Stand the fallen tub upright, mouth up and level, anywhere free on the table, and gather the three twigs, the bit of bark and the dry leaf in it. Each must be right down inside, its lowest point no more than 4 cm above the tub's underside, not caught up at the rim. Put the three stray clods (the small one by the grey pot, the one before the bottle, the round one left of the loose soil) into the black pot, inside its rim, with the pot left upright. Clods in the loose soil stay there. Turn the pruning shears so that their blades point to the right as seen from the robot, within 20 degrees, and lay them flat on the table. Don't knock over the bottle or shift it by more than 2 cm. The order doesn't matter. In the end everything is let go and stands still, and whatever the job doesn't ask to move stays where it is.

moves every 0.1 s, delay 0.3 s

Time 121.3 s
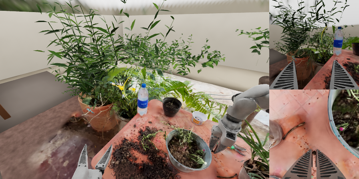C533 R611659336495600492416500554011e626529277 L452635332500514599600499500119e435577178 E500533

hold
R500494512501500499500e497497507
R496478542503501496500e489490525
R484457578505501494500e477482546
R464441603508500494500e464478559
R444439599508499495500e456478558
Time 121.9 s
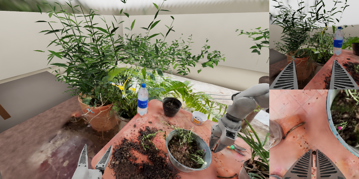C533 R611657339495600492417500555011e624528280 L452635332500514599600499500119e435577178 E500533

R437447578507498497500e457482547
R451466549505498499500e469489530
R477487521e485496513
R494497506
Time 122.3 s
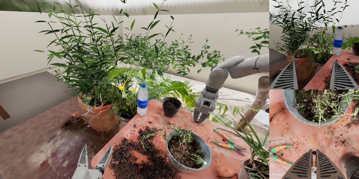C533 R595634374501600502417500556011e613520299 L452635332500514599600499500119e435577178 E500533

R499500502
R499500502
R499499502
R499500502
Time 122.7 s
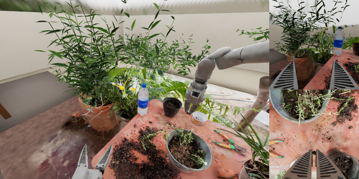C533 R586629383502600505417499555011e606518305 L452635332500514599600499500119e435577178 E500533

R499500502
R499500502
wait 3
R496502510501502500500e494503505
R486506536506508500500e482509515
R471511562510513501500e468517524
R460514573513515502500e458524528
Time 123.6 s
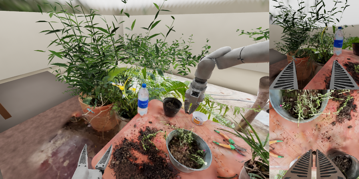C533 R586628384502600505417498556011e605518306 L452635332500514599600499500119e435577178 E500533

R458514565512514502500e459526523
R469511541508510502500e470520515
R485508516503504501500e486511507
R495505503
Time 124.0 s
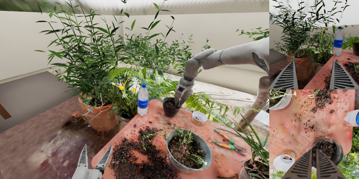C533 R575630408502598520429487569011e595524313 L452635332500514599600499500119e435577178 E500533

R499502500
R498502499
R498502499
R498502499
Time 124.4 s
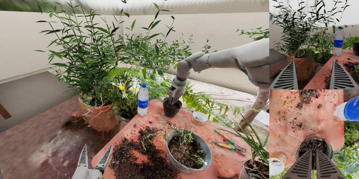C533 R570632416502597525433483572011e588528316 L452635332500514599600499500119e435577178 E500533

R498502499
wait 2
R500507500
R500513500
R500515500
R501514500
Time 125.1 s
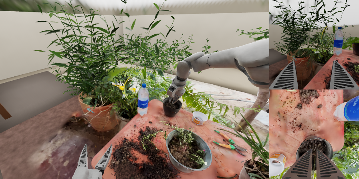C533 R569633416502597525433483572011e588529316 L452635332500514599600499500119e435577178 E500533

R502513500
R502512500
R503510501
R503506501500500499514
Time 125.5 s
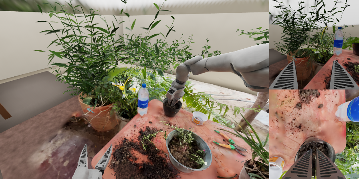C533 R569638415501597525434482573011e587532316 L452635332500514599600499500119e435577178 E500533

R503502501500500499513
R502500501500500499508
R503500501
R503501500
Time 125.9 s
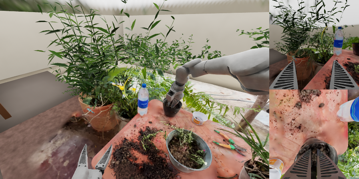C533 R569641415501597525434482573019e586534316 L452635332500514599600499500119e435577178 E500533

R503501500
R502494500500499499508
R502488501500500499508
R502483502
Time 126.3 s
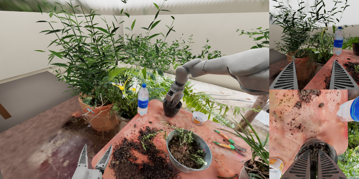C533 R569641415501597525434483573023e586534317 L452635332500514599600499500119e435577178 E500533

R502482503
R502482503
R501484503
R500490502
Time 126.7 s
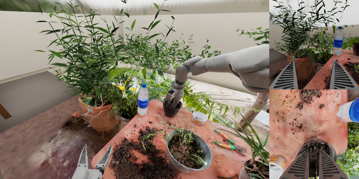C533 R569638415502597524433484572030e587532317 L452635332500514599600499500119e435577178 E500533

R500495502
R500497502
R500497502
R500498501
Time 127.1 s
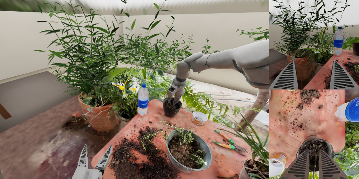C533 R569634415503597524433484572030e588529316 L452635332500514599600499500119e435577178 E500533

R500498501
R501499501
R500499501
hold
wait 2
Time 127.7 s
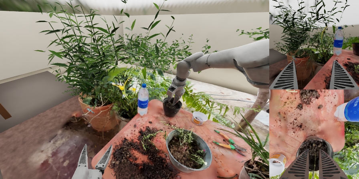C533 R569633415502597524433483573030e588528316 L452635332500514599600499500119e435577178 E500533

hold
R486496497500503504500e502494500
R456486487497510511500e504482499
R436477474493515515500e504473498
R448479473493512511500e503476498
R476488486497505505500e503487499
R494495497
R499498501
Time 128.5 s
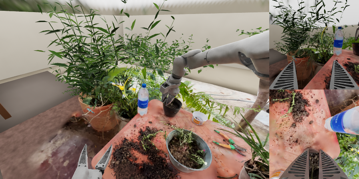C533 R552628408491598519448479583030e589522316 L452635332500514599600499500119e435577178 E500533

hold
hold
hold
hold
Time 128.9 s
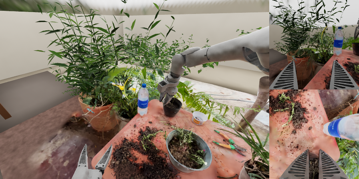C533 R548626406489598517450479584030e589520316 L452635332500514599600499500119e435577178 E500533

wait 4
R488508499e493504504
R460526495498502501500e478514510
R427551484496504501500e458529516
R405569468494505501500e445541515
R399575450491505502500e441546510
R413567444491504501500e447542503
R442546456494502500500e464529499
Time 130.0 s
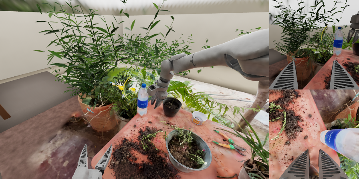C533 R528636404487598516455480587030e579526319 L452635332500514599600499500119e435577178 E500533

R475523477497501500500e484514499
R496508493
R501503498
R502503498
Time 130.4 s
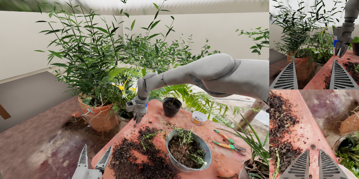C533 R499657388485599508460487591030e562539321 L452635332500514599600499500119e435577178 E500533

R502503498
R502503498
R501503498
R501503498
R501502499
R501502499
hold
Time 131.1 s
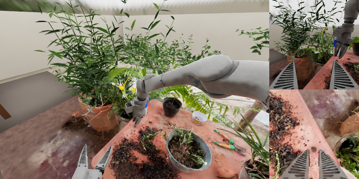C533 R498658387485599508460487591030e561539321 L452635332500514599600499500119e435577178 E500533

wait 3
R500506501
R499512501
R498514501
R498513500
R500512501
R500511501
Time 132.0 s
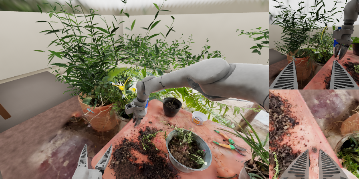C533 R498661387485599508461487591030e560542320 L452635332500514599600499500119e435577178 E500533

R500507501
R500505500
R501504501
R501502501500499499495
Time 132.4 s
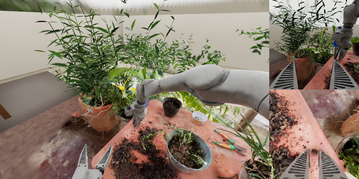C533 R497665387485599508461487591030e558546319 L452635332500514599600499500119e435577178 E500533

R501501501500499499495
R501500501501499499495
R501500501501499500495
R502499502501499500495
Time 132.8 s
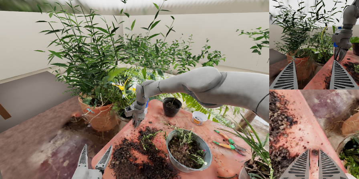C533 R497666387486599507461488591026e558547319 L452635332500514599600499500119e435577178 E500533

R502498504501500500495
R500498502500500500495
R500499501500500500495
R499500500500499500495
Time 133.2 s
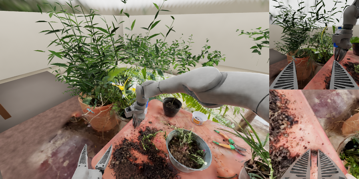C533 R498666386486599507460487591019e558547319 L452635332500514599600499500119e435577178 E500533

R498494499500499500509
R499488500
R501485501
R501484501
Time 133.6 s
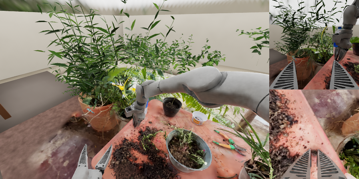C533 R498666386486599508460487591018e558546319 L452635332500514599600499500119e435577178 E500533

R500484500
R499487500
R498493500
R498497499
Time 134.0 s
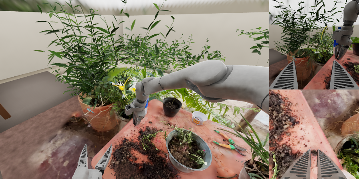C533 R498661387487599508459487590018e560542320 L452635332500514599600499500119e435577178 E500533

R498499498
R498499498
R498499499
R497499500
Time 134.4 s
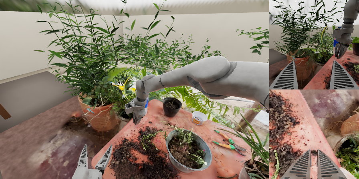C533 R498659387487599508459487590018e561540320 L452635332500514599600499500119e435577178 E500533

R498499500
hold
hold
hold
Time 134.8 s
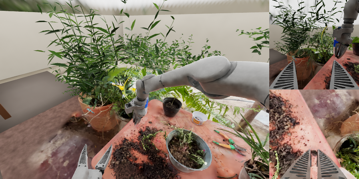C533 R498658387486599508460487591018e561539321 L452635332500514599600499500119e435577178 E500533

R526483516501502499500e513489502
R584442548503505497500e541463502
R630406566506507496500e563443496
R590432547505506498500e543460495
R557453525504504499500e528475493
R528478508e514488496
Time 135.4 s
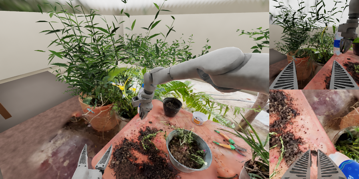C533 R517645396489599509463487592018e569533321 L452635332500514599600499500119e435577178 E500533

R516489507
R504500501
R504501501
R504501501
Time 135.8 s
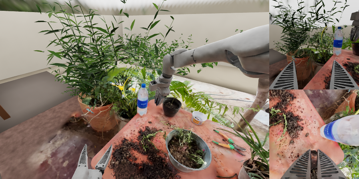C533 R538628406490599514468484593018e581522319 L452635332500514599600499500119e435577178 E500533

R504501501
R504501501
R503501501
hold
hold
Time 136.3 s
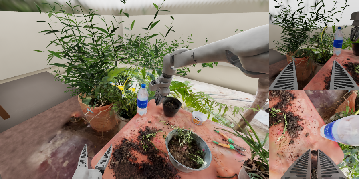C533 R538628406491599514467484593018e581522319 L452635332500514599600499500119e435577178 E500533

hold
R517504511502499498500e502506500
R554511531507497494500e507515499
R584519539509496489500e511523497
R572517527507496491500e509521497
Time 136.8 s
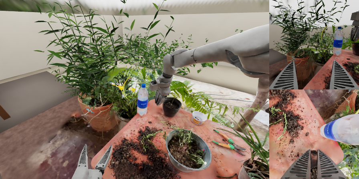C533 R541627408492598516466483593018e582523318 L452635332500514599600499500119e435577178 E500533

R532510510503498496500e505511498
R507505501
R498503500
R497502500
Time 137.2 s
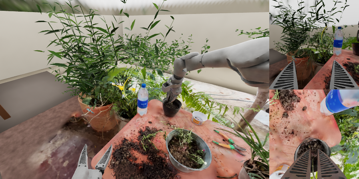C533 R566632419502597525460478589018e584528318 L452635332500514599600499500119e435577178 E500533

R497502500
R496501500
R498501500
hold
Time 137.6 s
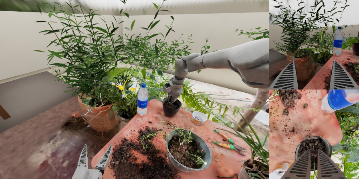C533 R567632419503597525459478589018e585529317 L452635332500514599600499500119e435577178 E500533

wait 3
R499507500
R499513500
R499516500
R497516500
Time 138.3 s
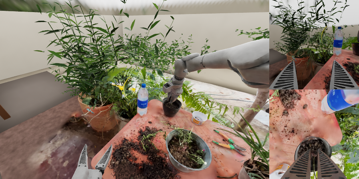C533 R567633419502597525460478589018e585530317 L452635332500514599600499500119e435577178 E500533

R496516500
R496514500
R497508499499499500514
R497503499499499500513
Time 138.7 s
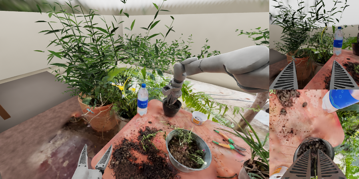C533 R567639419503597525460478589018e583533318 L452635332500514599600499500119e435577178 E500533

R498501499499499500508
R498501499
R498501499
R498501499
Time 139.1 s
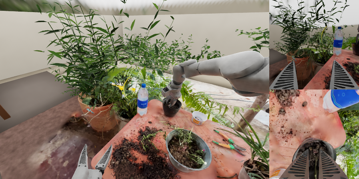C533 R567641420503597525460478589030e582536318 L452635332500514599600499500119e435577178 E500533

R499495499
R500488500
R501482502
R502481503
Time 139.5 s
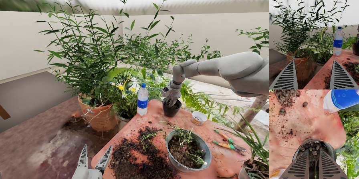C533 R566641419502597524459479589031e581536318 L452635332500514599600499500119e435577178 E500533

R502482502
R503485502
R503485502501501500496
R503484501
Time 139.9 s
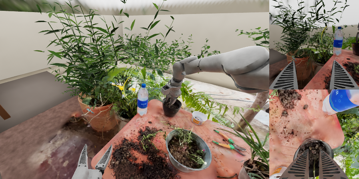C533 R565636419502597524459479589031e583532318 L452635332500514599600499500119e435577178 E500533

R503482502
R503482502
R503483501
R503486501
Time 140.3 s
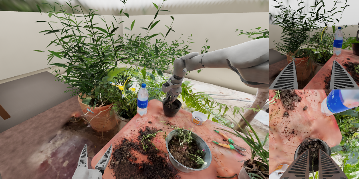C533 R565631419502597525458478588027e584528318 L452635332500514599600499500119e435577178 E500533

R503492501
R503497501
R503498500
R503499500
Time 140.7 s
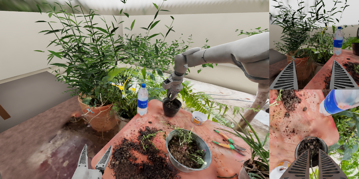C533 R565625419502597525458478588027e585525317 L452635332500514599600499500119e435577178 E500533

R502499501
R502499501
hold
hold
hold
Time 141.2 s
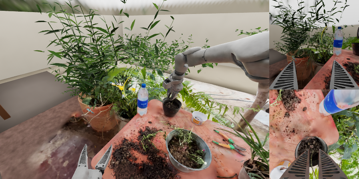C533 R566625419502597525459478589027e585525317 L452635332500514599600499500119e435577178 E500533

hold
R497501500500501501500e499501501
R487505501500504505500e499502501
R472509502501508509500e497504501
R464515502501512512500e496507502
R455521498499515515500e495509502
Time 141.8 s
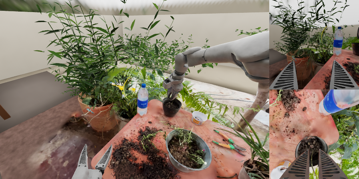C533 R565625419501597525461478589027e585525317 L452635332500514599600499500119e435577178 E500533

R455524495498518516500e493511502
R457528491496520515500e494511502
R462531484494522514500e493511502
R467534478492523512500e493511502
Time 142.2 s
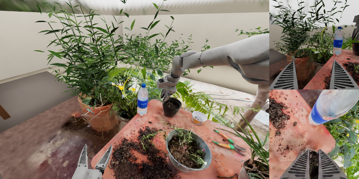C533 R550630420488596527483472594027e584526318 L452635332500514599600499500119e435577178 E500533

R473536471490522509500e493512502
R477535466489520507500e493511502
R481533463488517505500e494510501
R486529465489514503500e494509501
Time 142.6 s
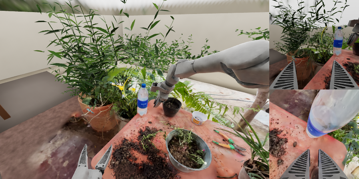C533 R536641414478594524520480596027e581530318 L452635332500514599600499500119e435577178 E500533

R489523471492510501500e496507501
R493515480495505500500e498505500
R495507490497502501500e499503500
R497503497
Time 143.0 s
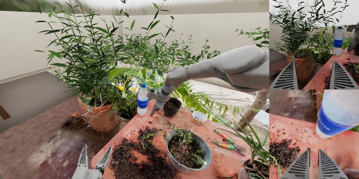C533 R529652401476596515543496590027e579533319 L452635332500514599600499500119e435577178 E500533

R499502499
R499502500
R499502499
R499503499
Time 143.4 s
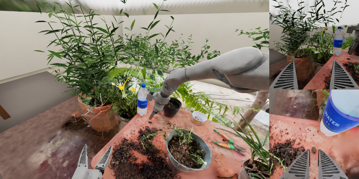C533 R528654397476596513546500589027e579534319 L452635332500514599600499500119e435577178 E500533

R499503499
hold
hold
hold
hold
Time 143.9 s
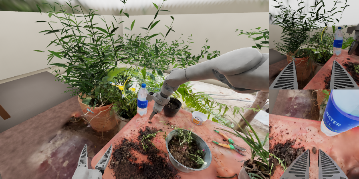C533 R528655397476596512546500589027e578534319 L452635332500514599600499500119e435577178 E500533

R500506501
R499512501
R498516499
R499516498
R500511499
R500511500
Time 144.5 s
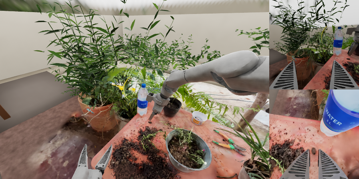C533 R528658397476596513546500589027e578536319 L452635332500514599600499500119e435577178 E500533

R500512500
R500513500
R501511500
R501508499
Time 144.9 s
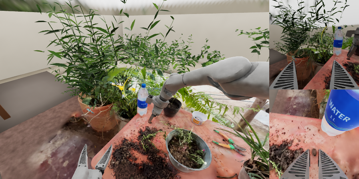C533 R527662397475596513546500589027e576540319 L452635332500514599600499500119e435577178 E500533

R501506499
R501504500
R502503501
R502501501501499499495
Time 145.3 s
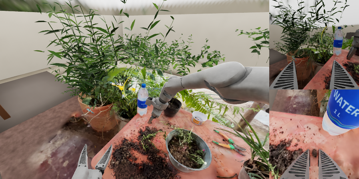C533 R527666397475596513546500589027e575543318 L452635332500514599600499500119e435577178 E500533

R501501500501499499495
R501500500500499499495
R502500500500499499495
R502500500500500499495
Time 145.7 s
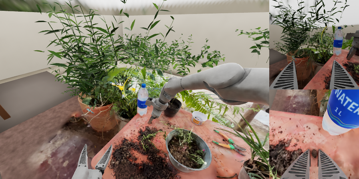C533 R527667397476596513546500589023e575544318 L452635332500514599600499500119e435577178 E500533

R501500500500500500495
R502500501500500500495
R502500501500500500495
R500500501500500500495
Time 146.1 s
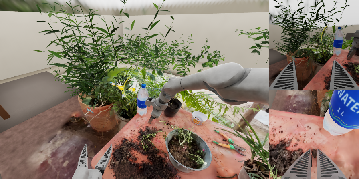C533 R526667397476596513546500589015e575544318 L452635332500514599600499500119e435577178 E500533

R500500501500500500495
R500500500500500500495
R499494499500500500509
R500488499
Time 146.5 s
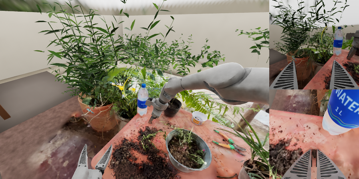C533 R527667397476596513546499589013e575543318 L452635332500514599600499500119e435577178 E500533

R501483502
R500482502
R499482502
R499485502
